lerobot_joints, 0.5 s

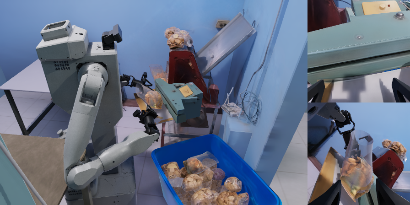R joints 23 -42 6 128 -13 44 53, 283 -82 120, -5 99 13, 64 -7 77, 47. L joints -41 4 6 -147 5 39 2, 364 246 71, 92 -2 -38, -3 -100 -2, 89. Camera 163 -1223 952, 12 82 -56, 99 -15 0
{"right_j1.pos": 23.1, "right_j2.pos": -41.8, "right_j3.pos": 6.4, "right_j4.pos": 128.3, "right_j5.pos": -13.2, "right_j6.pos": 43.9, "right_j7.pos": 53.0, "right_grip.pos": 52, "left_j1.pos": -41.3, "left_j2.pos": 3.8, "left_j3.pos": 6.0, "left_j4.pos": -147.4, "left_j5.pos": 4.9, "left_j6.pos": 38.8, "left_j7.pos": 1.9, "left_grip.pos": 99}

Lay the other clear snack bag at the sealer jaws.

{"right_j1.pos": 23.0, "right_j2.pos": -42.9, "right_j3.pos": 7.5, "right_j4.pos": 128.4, "right_j5.pos": -13.2, "right_j6.pos": 43.7, "right_j7.pos": 52.0, "right_grip.pos": 52, "left_j1.pos": -41.3, "left_j2.pos": 3.8, "left_j3.pos": 6.0, "left_j4.pos": -147.4, "left_j5.pos": 4.9, "left_j6.pos": 38.8, "left_j7.pos": 1.9, "left_grip.pos": 99}
